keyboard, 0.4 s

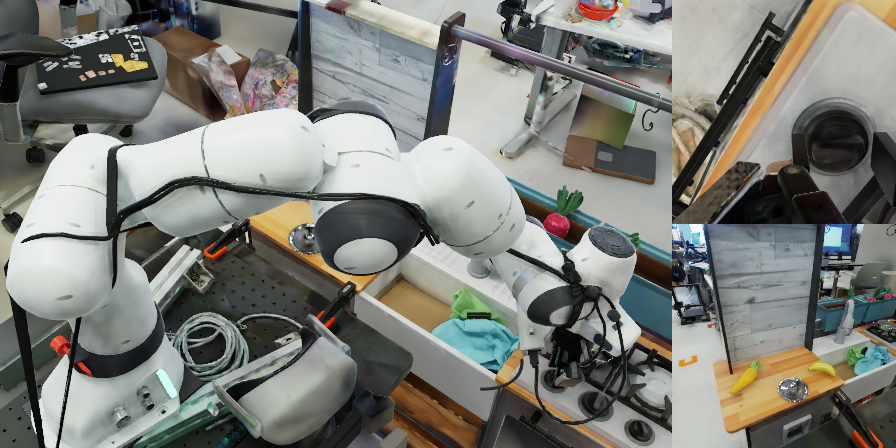R 400 1019 652, 0 100 -1, 10 1 99, 36. Camera 1061, 0 70 71, 100 0 0

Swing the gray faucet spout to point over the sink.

> a2 r30 w2 q1 l1 z15
